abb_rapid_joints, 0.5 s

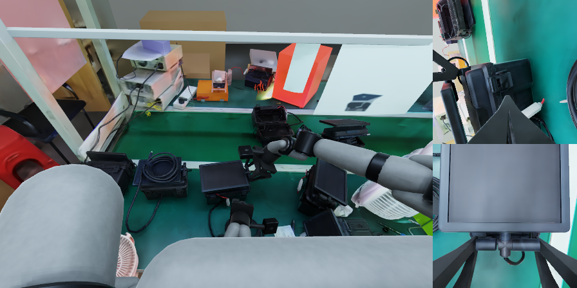R joints -31 41 -52 -92 -5 13 -57, 482 -73 129, -4 50 -86, 99 13 3, 59. L joints 9 28 -67 -105 -77 52 -7, 382 -41 87, 83 -21 -51, -49 12 -86, 0. Torso joints 720. Base. Camera 64 59 713, 70 -1 -72, -1 -100 1
T_ROB_R: MoveAbsJ [-31.0,40.5,-51.5,-92.1,-5.1,13.1,-56.8], vmax, fine, tool0;
T_ROB_R: g_MoveTo 59.1;
T_ROB_L: MoveAbsJ [8.7,28.2,-67.3,-104.6,-77.0,51.6,-6.9], vmax, fine, tool0;
T_ROB_L: g_MoveTo 0.0;
Set_torso [720.0];
Set_base [0.0,0.0,0.0];

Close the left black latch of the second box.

T_ROB_R: MoveAbsJ [-30.7,40.6,-51.9,-92.1,-5.1,13.5,-56.7], vmax, fine, tool0;
T_ROB_R: g_MoveTo 18.1;
T_ROB_L: MoveAbsJ [10.4,44.9,-62.5,-114.3,-68.6,46.3,0.9], vmax, fine, tool0;
